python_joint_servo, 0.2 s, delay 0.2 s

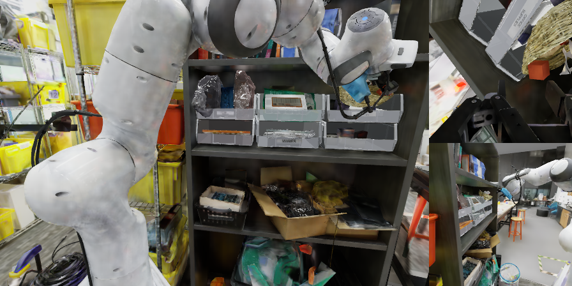R joints -53 27 44 -90 21 172 2, 816 -240 274, 89 0 -45, 31 72 62, 49. Camera -98 -392 277, 66 71 -26, 73 -68 0
arm.servo_j([-0.917, 0.473, 0.761, -1.577, 0.367, 3.002, 0.042])
arm.gripper.move(0.049)

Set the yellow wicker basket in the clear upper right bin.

finish()
